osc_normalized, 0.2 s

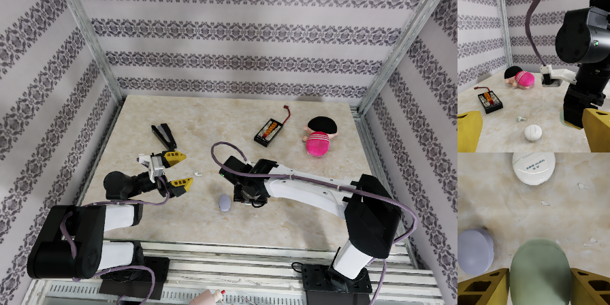R 226 -36 90, 29 1 -96, -2 -100 -2, 41. L 240 157 226, 37 -92 10, -93 -37 -3, 74. Camera -122 17 837, 57 2 -82, 5 -100 1

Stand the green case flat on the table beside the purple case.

[0.001, 0.002, -0.018, -0.003, 0.006, 0.002, 0.23, 0.001, 0.016, -0.004, -0.001, 0.003, 0.017, -0.59]
